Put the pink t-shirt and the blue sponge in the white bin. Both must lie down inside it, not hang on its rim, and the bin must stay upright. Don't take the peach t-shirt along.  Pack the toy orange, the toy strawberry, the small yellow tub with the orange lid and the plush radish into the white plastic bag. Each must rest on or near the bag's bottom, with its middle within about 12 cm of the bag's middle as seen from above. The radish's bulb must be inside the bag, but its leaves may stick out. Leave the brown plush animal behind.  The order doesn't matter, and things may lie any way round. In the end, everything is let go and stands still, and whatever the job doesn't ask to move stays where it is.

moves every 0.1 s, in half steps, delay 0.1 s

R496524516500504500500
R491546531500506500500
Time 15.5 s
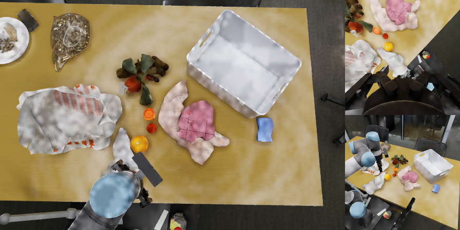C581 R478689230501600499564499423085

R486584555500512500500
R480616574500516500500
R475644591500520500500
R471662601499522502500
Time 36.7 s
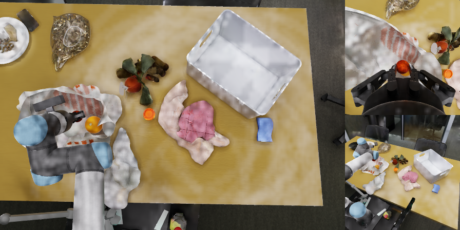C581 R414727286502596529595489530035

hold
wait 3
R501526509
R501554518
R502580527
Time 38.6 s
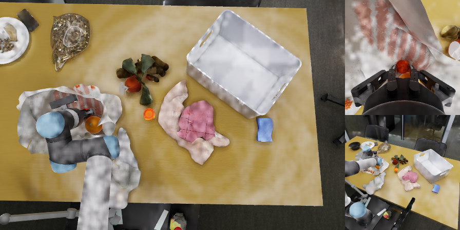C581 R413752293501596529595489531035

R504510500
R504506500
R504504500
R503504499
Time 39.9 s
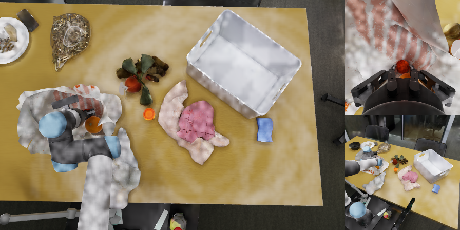C581 R414754293502596529595489530037

R500496500500500500518
R500496500
R500496500
R499496502
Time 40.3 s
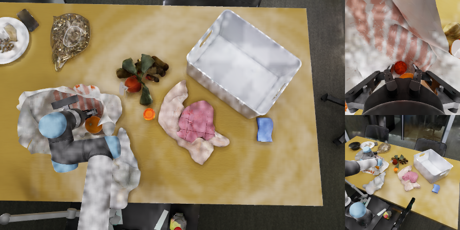C581 R414754293501596529595489530056

R499496502
hold
hold
hold
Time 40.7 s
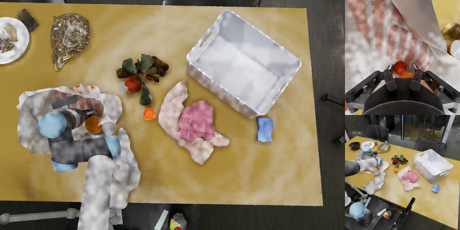C581 R414754293501596529595489530056

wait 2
R500474494
R500448485
R500406474
R498372464
R496342457497518503500
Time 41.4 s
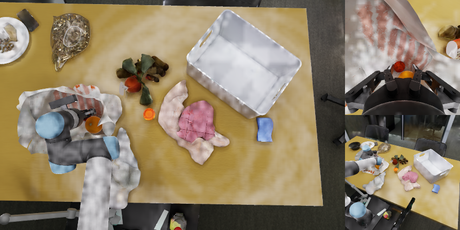C581 R414750293501596529595489530056

R497322451494534504500
R512312451491552507500
R526308452487564510500
R569332464487570510500
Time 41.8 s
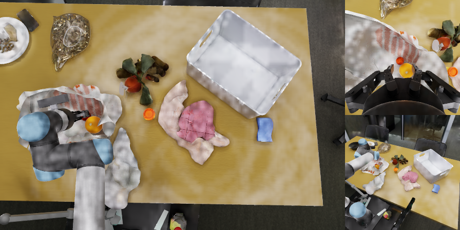C581 R414728287503596526598492519056

R609358478486574512500
R647406496486574512500
R676448510486576512500
R687492519486576512500
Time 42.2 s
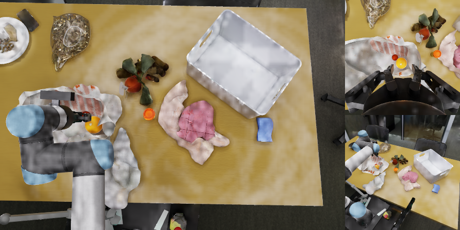C581 R425711284506598520599496490056

R693526526486576514500
R689560529484576513500
R683586529484576513500
R674604529484574513500
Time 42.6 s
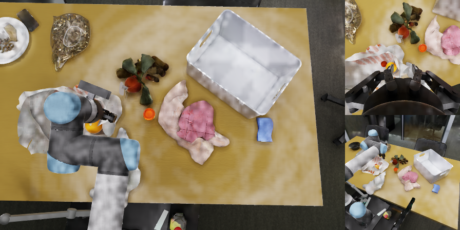C581 R447712287506599512591500459056

R665618525484574513500
R647616522486568512500
R630610520487562510500
R608596517490552509500
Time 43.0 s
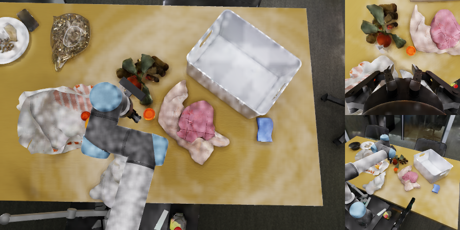C581 R467723291503600505575501434056

R592584514491544507500
R563562509493530506500
R541544506494518504500
R523528503497510503500
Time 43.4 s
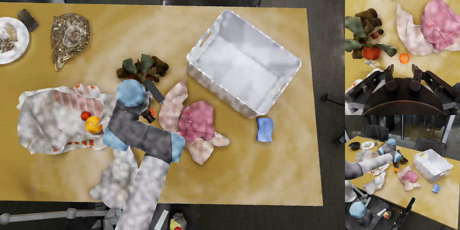C581 R479733292501600501561500421056

R513520501
R506514500
R504510502
R502510501
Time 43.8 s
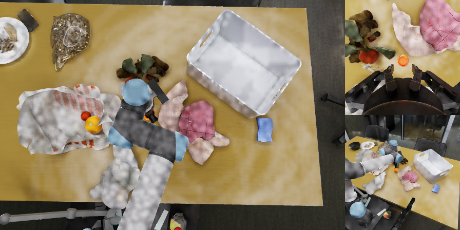C581 R481735293500600500559500419056

R500506500
R498504499
hold
hold
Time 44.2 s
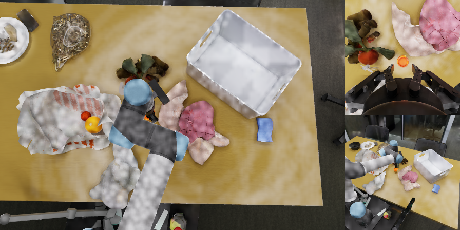C581 R481736293500600500559500419056

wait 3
R500524500500500500509
R498550499500500500509
R498568499500500500509
R498578499500500500509
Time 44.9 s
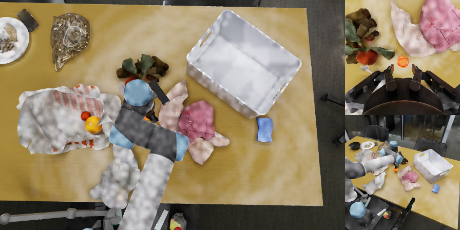C581 R481738293500600500558500419060

R500576500
R500572500
R500566500
R500560500
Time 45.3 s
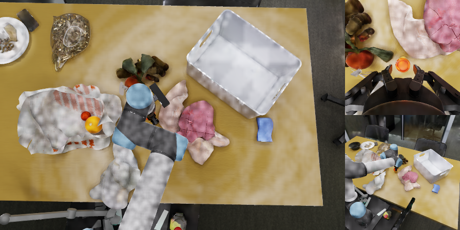C581 R481747293500600500558500419065

R500554500
R500550500
R500544500
R500542500
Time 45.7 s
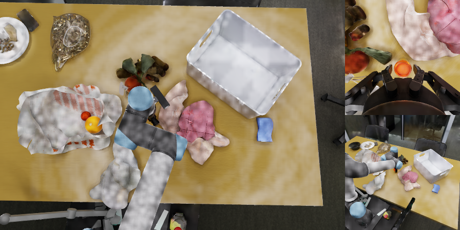C581 R481753293500600500558500419065

R500532500
R500522500
R500512500
R500506500
